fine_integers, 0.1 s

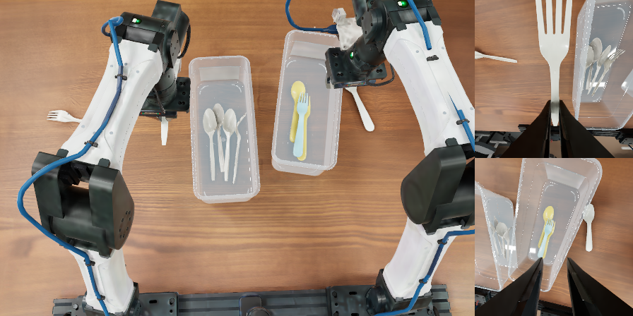R 419 -177 169, 10 13 -99, 14 -98 -11, 34. L 363 162 154, -3 6 -100, -4 -100 -5, 10. Camera 39 55 899, 30 -4 -95, -4 -100 3
41854,-17721,16934,-30066,-2074,-1712,3356,36328,16240,15379,-30847,663,554,1035

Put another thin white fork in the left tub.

42867,-24917,14799,-30155,-4327,-2624,3854,36560,10722,16032,-30708,753,108,0
